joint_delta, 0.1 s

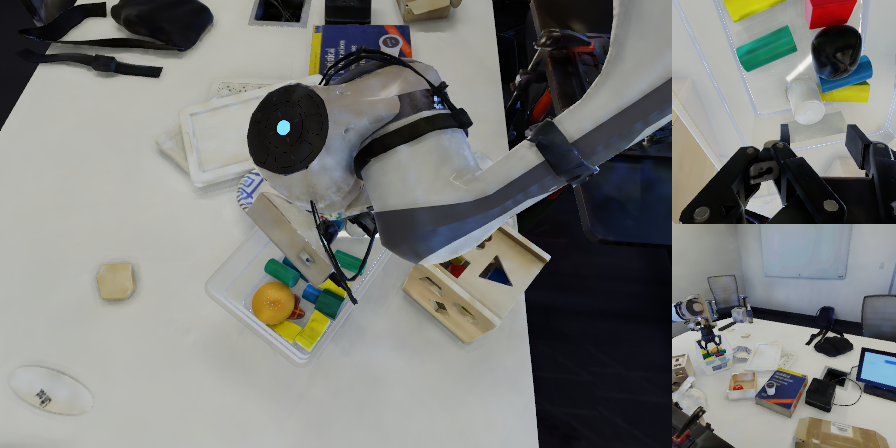R joints 53 60 -29 -89 17 124 153, 555 243 112, -16 -32 -93, 73 -68 10, 54. Camera 557 542 647, 4 -45 -89, -100 -7 -1

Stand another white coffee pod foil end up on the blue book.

R486513509511510498470501
